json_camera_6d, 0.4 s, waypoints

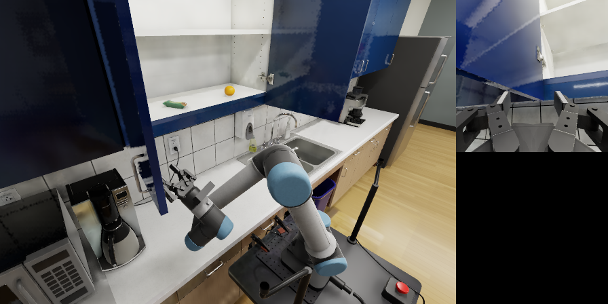R -217 73 763, -72 -70 2, 45 -44 77, 58. Camera 1158, 0 -87 -50
{"arm": {"position": [-0.217, 0.073, 0.763], "rotation": [0.529, -0.566, -0.632, 0.454, -0.441, 0.774], "gripper": 0.058}}

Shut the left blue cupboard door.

{"arm": {"position": [-0.297, 0.126, 0.690], "rotation": [0.726, -0.322, -0.608, 0.454, -0.440, 0.775], "gripper": 0.058}}
